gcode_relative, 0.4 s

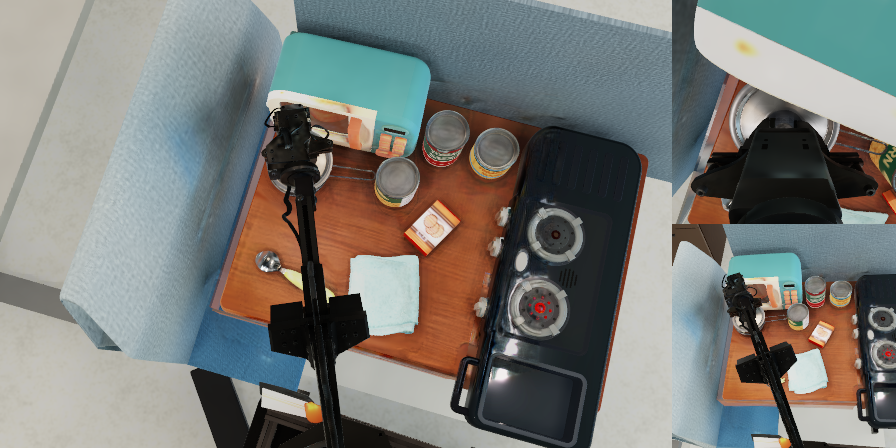R 425 190 62, 0 1 -100, 43 -90 0, 16. Camera 147 46 1039, 20 6 -98, 28 -96 -1

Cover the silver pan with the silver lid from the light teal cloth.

G91 G1 X-3.2 Y1.3 Z-13.1 A-0.1 B0.1 C-0.1 S0.0
